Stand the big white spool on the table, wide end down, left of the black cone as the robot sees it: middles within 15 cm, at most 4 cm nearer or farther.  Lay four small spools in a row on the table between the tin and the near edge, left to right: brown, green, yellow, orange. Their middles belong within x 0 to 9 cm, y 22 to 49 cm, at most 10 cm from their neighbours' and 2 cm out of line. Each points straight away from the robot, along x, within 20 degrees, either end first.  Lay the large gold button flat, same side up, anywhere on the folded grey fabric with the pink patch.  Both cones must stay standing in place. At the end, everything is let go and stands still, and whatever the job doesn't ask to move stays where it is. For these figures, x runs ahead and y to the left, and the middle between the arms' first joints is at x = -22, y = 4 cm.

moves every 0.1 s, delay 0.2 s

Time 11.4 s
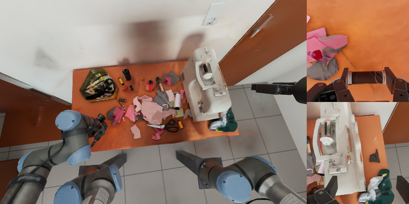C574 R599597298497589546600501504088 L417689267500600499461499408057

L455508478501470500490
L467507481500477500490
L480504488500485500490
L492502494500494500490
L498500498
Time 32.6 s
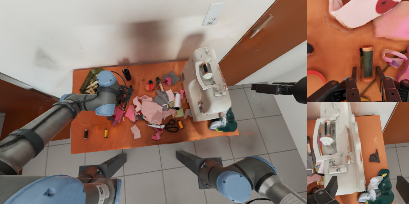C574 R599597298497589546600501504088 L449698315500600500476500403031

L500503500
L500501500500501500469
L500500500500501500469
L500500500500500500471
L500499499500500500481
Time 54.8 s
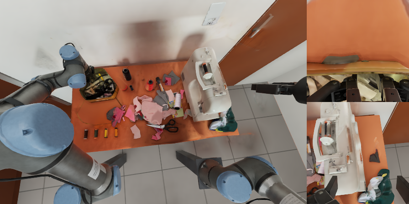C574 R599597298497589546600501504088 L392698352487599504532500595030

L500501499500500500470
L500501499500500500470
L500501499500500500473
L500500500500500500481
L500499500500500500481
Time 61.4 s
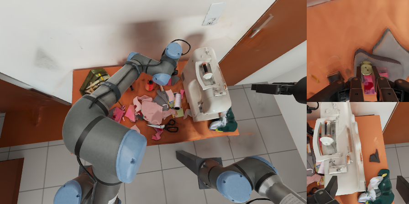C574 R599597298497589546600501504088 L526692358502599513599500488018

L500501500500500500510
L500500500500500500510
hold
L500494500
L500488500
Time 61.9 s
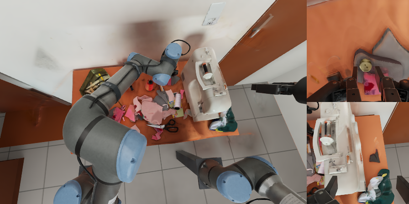C574 R599597298497589546600501504088 L525692358502599513599500488028

L500483500
L501480501501500500529
L501480501501500500529
L500482501501500500528
L501488500500500500515
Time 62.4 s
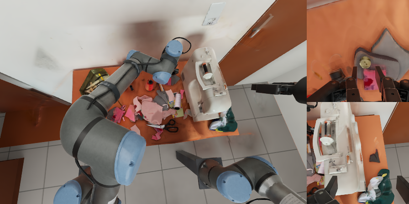C574 R599597298497589546600501504088 L525687358501599513599500488043

L501493500
L501496500
hold
hold
hold
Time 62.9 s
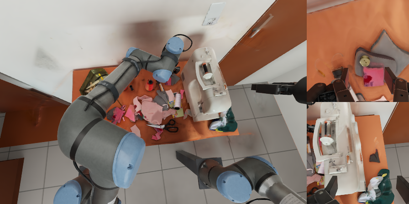C574 R599597298497589546600501504088 L526684358502599512599500487058

L504501492497502498500
L512508472488506494500
L522512445477510487500
L529508427469512482500
L531498424468510479500
L528490435473507480500
L519488458482504486500
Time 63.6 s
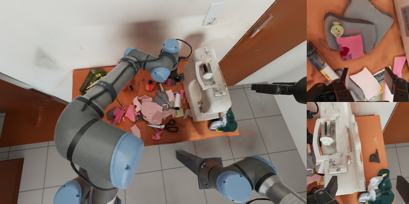C574 R599597298497589546600501504088 L537686331524593473593470479058

L509493481492502493500
L502497497
hold
hold
hold
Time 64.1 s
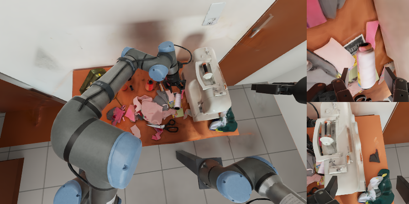C574 R599597298497589546600501504088 L541684324531587462589459481058

L502506499500499501494
L504511497501498501494
L506516495502498501495
L507517494502498501500
L506512495
L506513495501498502500
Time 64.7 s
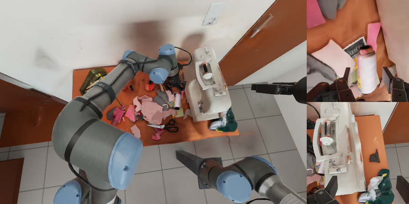C574 R599597298497589546600501504088 L543688322531588465590461482052

L505515495501498502500
L507517494502498502500
L507517494502498501500
L506514495
L504511496
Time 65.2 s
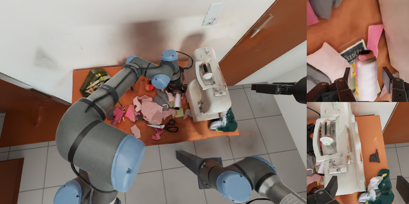C574 R599597298497589546600501504088 L546694321531590468591463484052

L502509497
L501507497
L501505498
L500502499500500501460
L500501499500500501460
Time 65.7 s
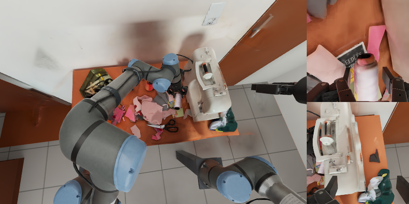C574 R599597298497589546600501504088 L546696320531590469592463484052

L499500500500500500460
L500500500499500500461
L500500500500500500461
L500499500500500500461
L499501500
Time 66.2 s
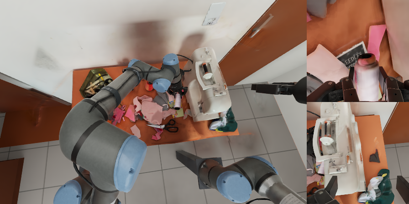C574 R599597298497589546600501504088 L546695320530590468592463484039

L499498500
L497493502
L495488504
L494484506
L493484506
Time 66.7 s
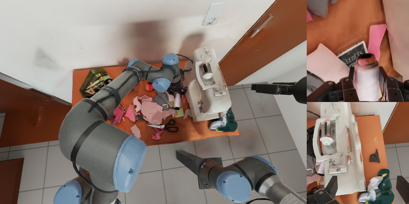C574 R599597298497589546600501504088 L545694320530590468592463484039

L495488505
L495488505
L495487506
L493484506
L493484506
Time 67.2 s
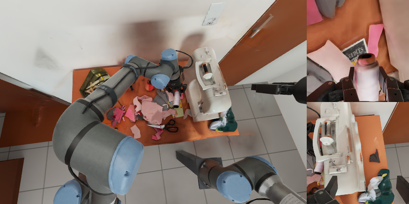C574 R599597298497589546600501504088 L543689322530590468592463484039

L495487505
L497492503
L499497501
hold
hold
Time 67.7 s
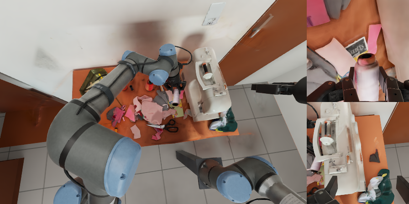C574 R599597298497589546600501504088 L541684324531590468592463484039

hold
L494494505501499499490
L477481518504499495490
L453461534508498489490
L427443547514498483490
L407430551519497481490
L390422548524497481490
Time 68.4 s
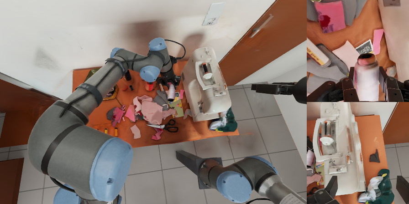C574 R599597298497589546600501504088 L526673334541588477587454482039

L381419539528497483490
L378421526532497486490
L384427513533497491490
L396437501532497495490
L414449494528497498490
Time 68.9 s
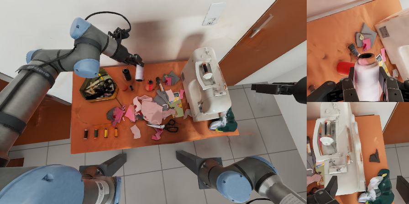C574 R599597298497589546600501504088 L474637350562576517576447462039

L436462491522497500490
L461477493513498500490
L484490497506499500490
L497498499
hold
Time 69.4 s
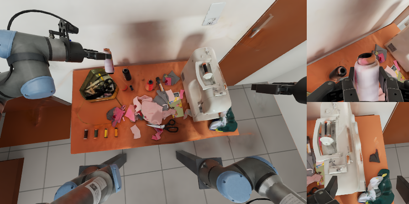C574 R599597298497589546600501504088 L447621347562566542577459451039

hold
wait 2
L500505504501502500490
L498516513504505498490
L495533525510509497490
L492548532516511495490
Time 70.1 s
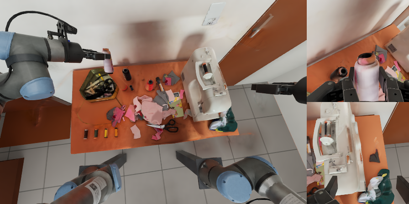C574 R599597298497589546600501504088 L447623348563565542575460448039

L490562534520513494490
L489569530524514493490
L489571523526513493490
L490568512527511493490
L491562503526509493490
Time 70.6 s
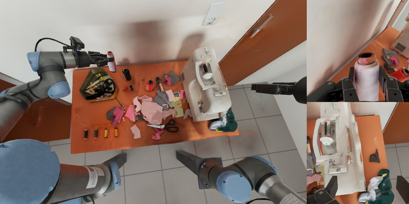C574 R599597298497589546600501504088 L443649362577544546559475423039

L493553497524507495490
L495540494519504496490
L497525495512502498490
L498512497505501499490
L499504500
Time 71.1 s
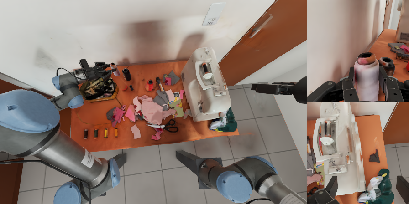C574 R599597298497589546600501504088 L440671361585522549550499413039

hold
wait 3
L499506500
L499512500
L500517500
L500513500
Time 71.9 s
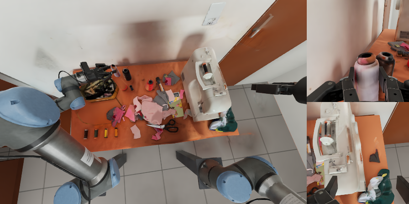C574 R599597298497589546600501504088 L440673361585521549550500413039

L500510500
L500507500
L500507500
L500504500
L500503500
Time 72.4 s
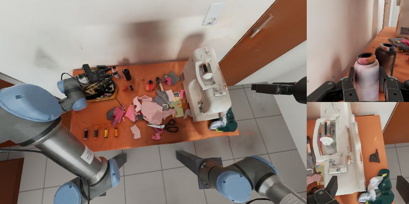C574 R599597298497589546600501504088 L440678361585521549550500413039

hold
L500501500500500500531
L500500500500500500531
L500500500500500500531
L500500500500500500523
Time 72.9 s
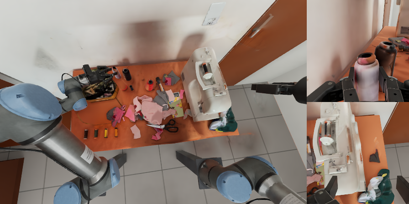C574 R599597298497589546600501504088 L440678361585521549550500413047

L500500500500500500512
hold
L497495498500500500506
L494490496500500500505
L491485495
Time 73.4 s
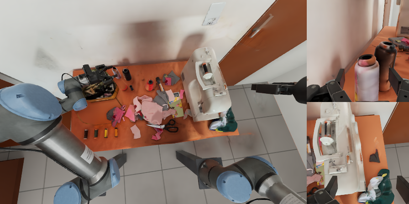C574 R599597298497589546600501504088 L439677361585522549550500413073

L491485495
L492485495
L492486495
L495490496
L494490496500500500505
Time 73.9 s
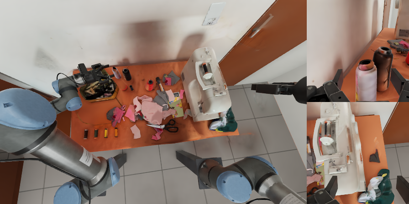C574 R599597298497589546600501504088 L436672359585522549550500413075

L494488496500500499505
L491485495
L492485495
L491485495
L492486495
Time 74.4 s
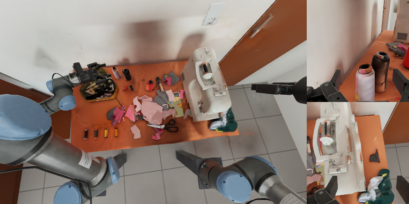C574 R599597298497589546600501504088 L432667357585521549550500413080

L494490497
L497495498
L499498500
hold
hold
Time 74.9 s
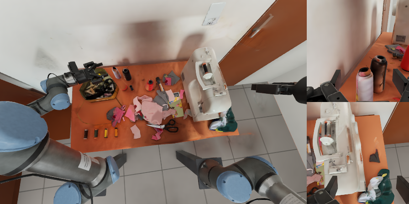C574 R599597298497589546600501504088 L430664356585521549550500413080

hold
hold
hold
hold
hold
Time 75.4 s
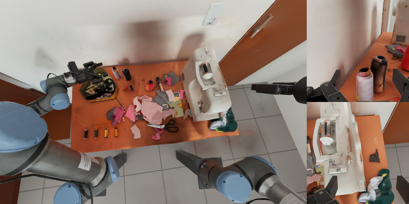C574 R599597298497589546600501504088 L430663356585521549550500413080

hold
hold
hold
hold
hold
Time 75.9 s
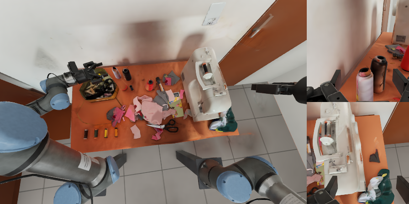C574 R599597298497589546600501504088 L430663356585521549550500413080

hold
hold
hold
hold
hold
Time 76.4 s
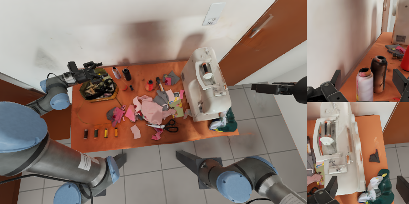C574 R599597298497589546600501504088 L430663356585521549550500413080

done
